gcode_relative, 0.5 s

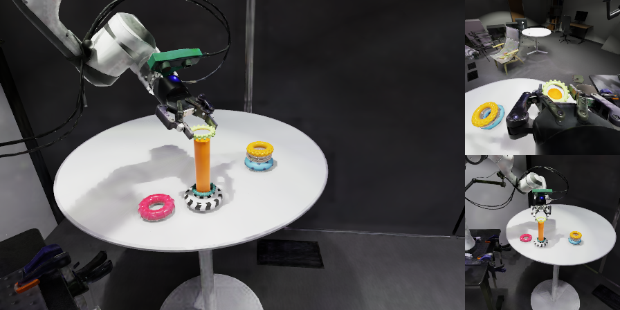R 553 -1 213, 2 -87 -50, -100 -2 0, 66. Camera 184 -486 482, 61 63 -48, 72 -69 0

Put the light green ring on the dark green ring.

G91 G1 X-0.1 Y0.2 Z-26.7 A0.0 B0.0 C0.0 S25.8
